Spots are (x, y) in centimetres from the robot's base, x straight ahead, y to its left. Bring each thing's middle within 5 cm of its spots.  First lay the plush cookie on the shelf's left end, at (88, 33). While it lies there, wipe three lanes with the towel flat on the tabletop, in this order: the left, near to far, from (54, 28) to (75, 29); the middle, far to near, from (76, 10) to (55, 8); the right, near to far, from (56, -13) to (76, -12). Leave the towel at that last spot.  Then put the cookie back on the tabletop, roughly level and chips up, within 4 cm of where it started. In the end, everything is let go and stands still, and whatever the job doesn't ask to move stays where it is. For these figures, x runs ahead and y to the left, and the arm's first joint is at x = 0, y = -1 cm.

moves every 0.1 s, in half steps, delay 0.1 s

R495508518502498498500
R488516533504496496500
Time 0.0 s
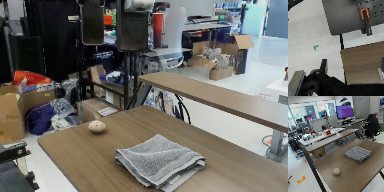C520 R495513306497599489452508587089e390404279

R478528559509494493500
R470538578511494491500
R468536578511496491500
R464536580513496489500
R464536580513496487500
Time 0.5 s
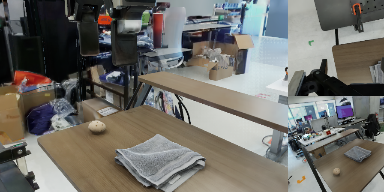C520 R492518316501600492448507585089e390404280

R462536583515496487500
R465526564513498491500
R465526566513498491500
R467528570513496489500
R464532580513496487500
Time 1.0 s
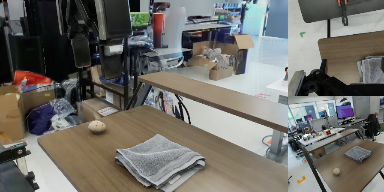C520 R487525330507600498445505583089e390404281

R467528566511496491500
R467530566511496491500
R469534570513496491500
R466538580513496491500
R471534564511498493500
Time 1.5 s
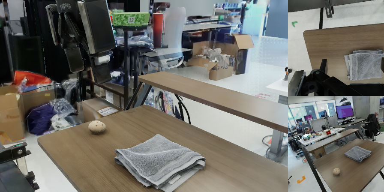C520 R482530343514599505441504581089e391403283

R471536566511498493500
R473536570513498493500
R468540580513496491500
R473534564511496493500
R471536566511496493500
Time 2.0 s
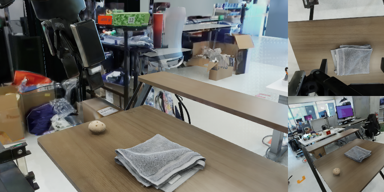C520 R477536356519597512438502579089e395403288

R473536568511496493500
R470538578511496491500
R473534562509496493500
R475536564509496493500
R481536567511496491500
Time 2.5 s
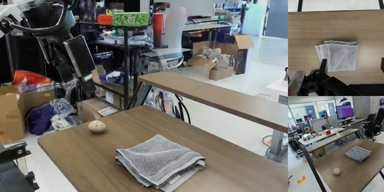C520 R471542370523596518435501576089e401404295

R482538575513496489500
R487532565511496493500
R487534569510496495500e571524545
R494528558510498497500
R495530566510498495500
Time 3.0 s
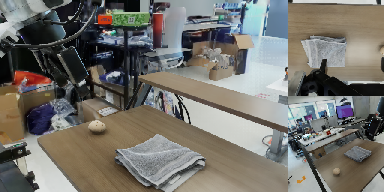C520 R465548380528593524432502573089e410407302

R490534577510496495500
R489530571510498495500
R486534579510496495500
R486536583511496493500
R485540589511496489500
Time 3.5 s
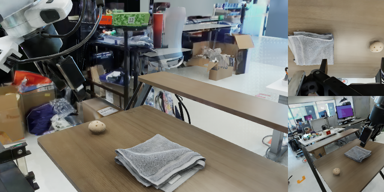C520 R461553391530590531430499571089e418411310

R492534578509498491500
R490534581511496489500
R488536585513494487500
R485540591513492485500
R488532575511494489500
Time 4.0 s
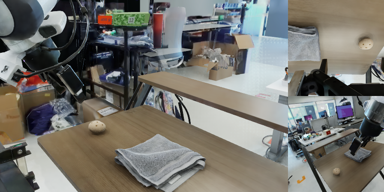C520 R457559404534586537427500568089e423417319

R492540576511496491500
R498548576511496493500
R500554582511496493500
R501544564508498495500
R506546559504498496500
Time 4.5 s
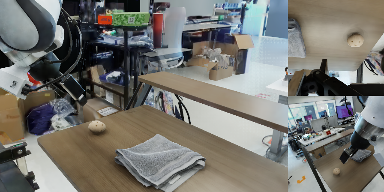C520 R455567416537582543424500565089e428424326

R512544549
R517542547
R517540541
R515536535
R512524527
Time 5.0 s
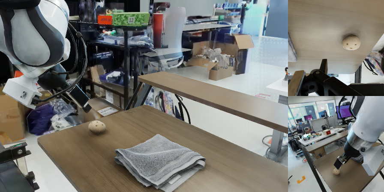C520 R456574424537582544425499566089e432431332

R512520523
R513516519500498494500
R513516517500498494500
R513516517500498494500
R513518517500496494500
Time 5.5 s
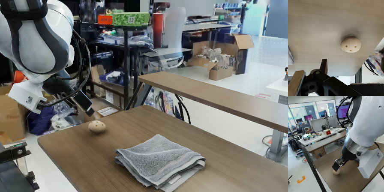C520 R457578426537582544425498566089e435435335

R513516517
R511512515
R509508511
R507504509
R508502507
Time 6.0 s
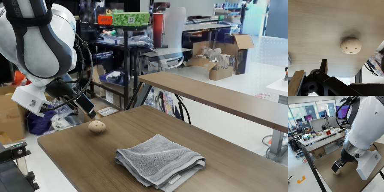C520 R458580428537582544425498566089e436437336

R508500507
R508500507
R506500504
R504502502
hold
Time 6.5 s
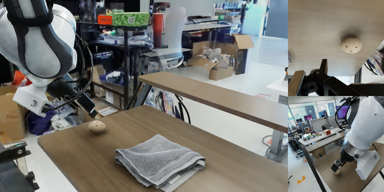C520 R458580428538581545424500565089e436437336

hold
hold
hold
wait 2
R503516510500500502483
R507534519500500502483
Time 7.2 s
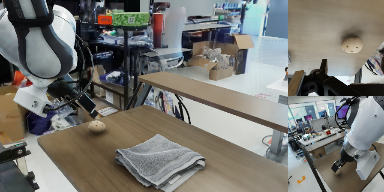C520 R459580428539581545424500565088e436438337

R512554529500500502486
R516564533
R514558531
R514552529
R514542527
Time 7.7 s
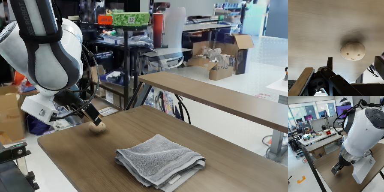C520 R461588432538581544424500565072e439445340

R512534523
R510526521
R509520517
R507516515
R507516513
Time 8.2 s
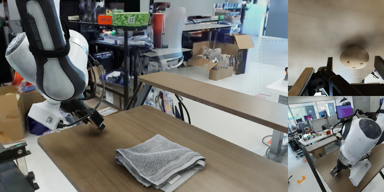C520 R463594435538581544424500565072e441452343

R507516513
R507516513
R505514510
R502510506
R500506504
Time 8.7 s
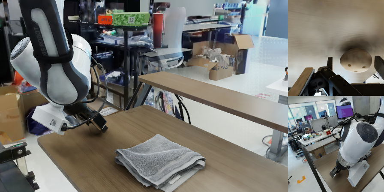C520 R465597437539581544424500565072e441455344

hold
hold
hold
hold
R498500500500500502460
R498500500500500502460
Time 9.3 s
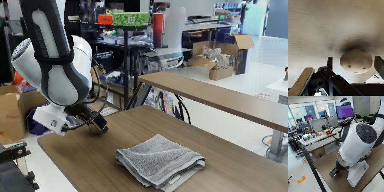C520 R465597438539581545424500565071e442455344

R498500500500500502460
R498500500500500502460
R498500500500500502468
R498502500500500502473
R498502500500500500473
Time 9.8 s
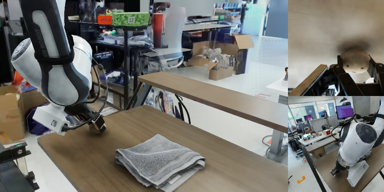C520 R465597438538581545424500565042e442455344

R498502500500500500473
R498500500
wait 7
R504476502
R508454505
R519418515
R528386522
R548366536500496498490
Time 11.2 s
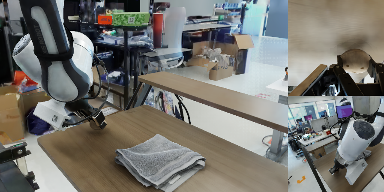C520 R466593440537581545424499565042e441453344

R561360547502492496490
R576374560504488494490
R585392568505486492490
R591410577505484492490
R594422583504484494490
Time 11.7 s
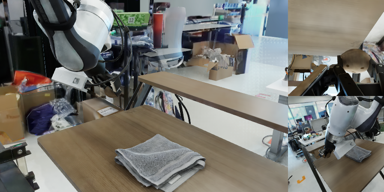C520 R478569451537579549421499561042e439446341

R584440580504484494490
R575460576504484496490
R567476569504484496490
R550492550504488500490
R552498552502494500490
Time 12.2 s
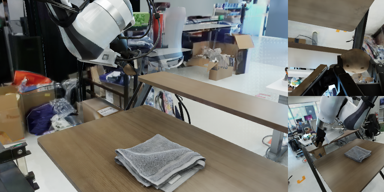C520 R492555466535576555415501553042e442451341

R558500558
R565498571
R554504556
R554512560
R558520562
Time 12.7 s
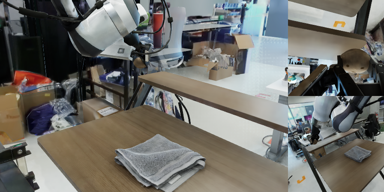C520 R500552477534575557414501550042e447462342

R556522558
R554534552
R549542544
R540540531
R532544522
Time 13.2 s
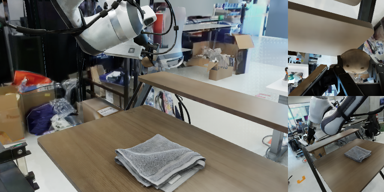C520 R506554487534575558413500550042e446477347

R527542512
R526540506
R522536502496504504490
R520534499496504504490
R518532495496504504490
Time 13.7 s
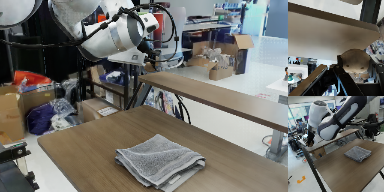C520 R508560491534574558413500550042e443488350

R517532493496504504490
R515534493494504504490
R515528491494504504490
R513522491494504504490
R513516491494504504490
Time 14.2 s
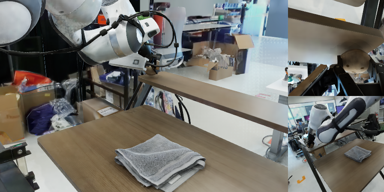C520 R509563491534574558413500550042e441494351

R513514489494504504490
R511514487494502504490
R509512489
R507508492
R502504496500500502531
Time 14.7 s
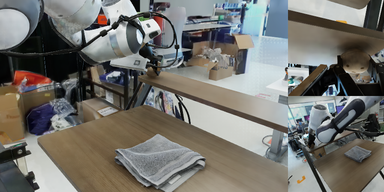C520 R510564491534575556414501551042e440495352

R502502498500500502530
R500502498500500502531
R500500498500500500521
R500500498500500500511
hold
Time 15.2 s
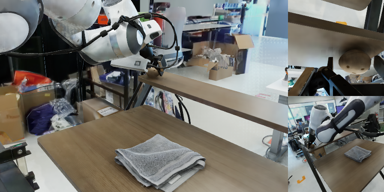C520 R510565490533576556414500551072e440496352

hold
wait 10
R500496500
R500494500
R500494500
R500496500
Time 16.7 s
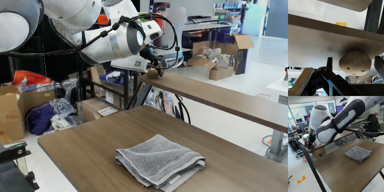C520 R510565490533576556414500551072e440496351

R502498500
R500500500
hold
R491480487500500500513
R484462473500500500513
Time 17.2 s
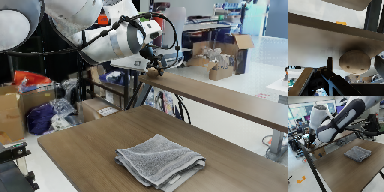C520 R510565490533576556414500551073e441493351

R474438442498500500510
R466422413
R462436389487502507500
R439480371477504516500
R413532379472500522500
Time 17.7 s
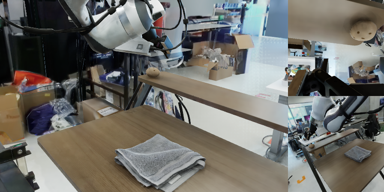C520 R515546483538571559416500555085e449474344

R404556383470500524500
R428540388472504520500
R456510394475508518500
R470490424481508513500
R471480428481508513500
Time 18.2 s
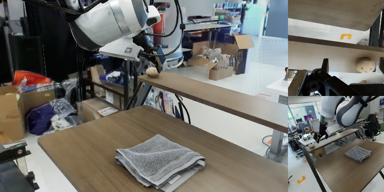C520 R506555461530583547418498557085e452456333

R469482430481508513500
R468484423481508515500
R470482444485504513500
R472482442485504513500
R474482440483504513500
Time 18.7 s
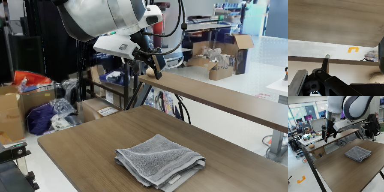C520 R505556444527589536423497564085e452446325

R473484432481504515500
R475480452485500511500
R475478452485500511500
R476478448485500513500
R476478438483502515500
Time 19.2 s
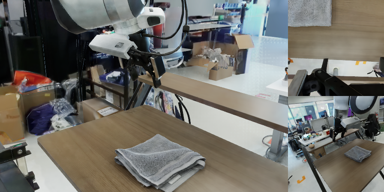C520 R503558428521594525427498569085e452440318

R479474458487500511500e481466481
R481478456487500513500e483470485
R481482453483502517500
R482486445481504519500
R488492443485502517500
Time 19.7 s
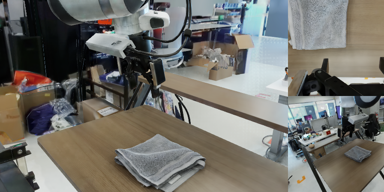C520 R502560412514598513433500574085e451435312

R490498447489498513500
R492504449493496512500
R493512455497494508500
R499518460500492506500
R503522464502490502500
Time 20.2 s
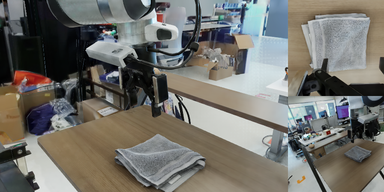C520 R502566393507600504437502577085e451433307

R507510488506490500500
R512510499508490497500
R515508509508488497500
R517510513508488497500
R517508519508488497500
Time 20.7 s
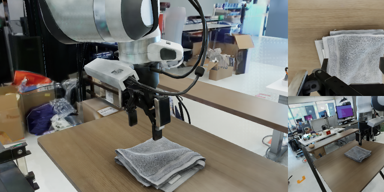C520 R502574381505600502437501578085e453433303

R518506527508488497500e507512511
R515498539508488497500e505512514
R515498543508488497500
R513498547508488497500
R515498547506488496500
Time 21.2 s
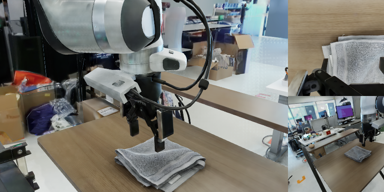C520 R503577376505600502438501578085e453434302

R515500547506488496500
R517502547506488496500
R516502549508486497500
R514500553508486497500
R514498557508488497500
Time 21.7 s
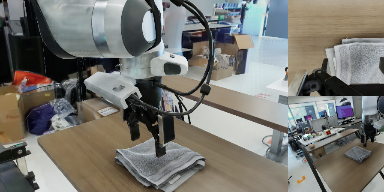C520 R504579374505600502438502578085e454434302

R514496559508488497500
R514494561508488497500
R514494561508488497500
R514494559508488497500
R514494553506490498500
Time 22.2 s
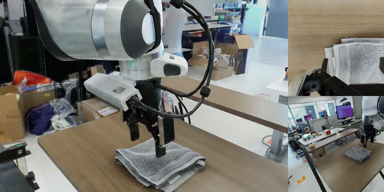C520 R504579375506600503436501577085e454434302

R515496541504494498500
R514498525
R509500511
R504500500
R500498496
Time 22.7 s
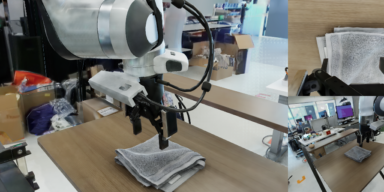C520 R506578381507600506433500574085e455436304

R496498494
R496496494
R496496494
R496496494
R496496494
R496498494
R496498496
R496498496
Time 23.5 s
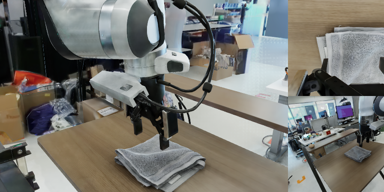C520 R506578381506600506434500575085e455437304

R496498498
R498498498
R498498498
R498498498
R498498498
R498524502
R498552506
R497580510
R501600516
R508598525
R514590529504500496500
